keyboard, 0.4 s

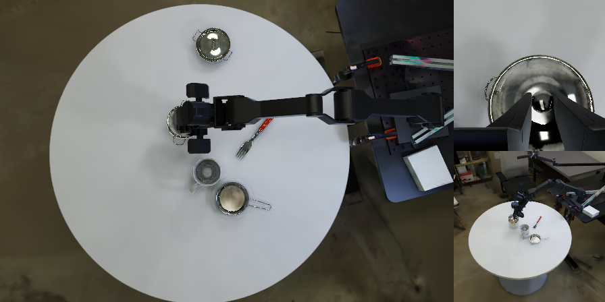R -117 1344 131, -60 80 -1, -3 -1 100, 15. Camera 1468, 0 100 4, 100 0 0

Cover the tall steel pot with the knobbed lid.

> a3 f27 w2 x6
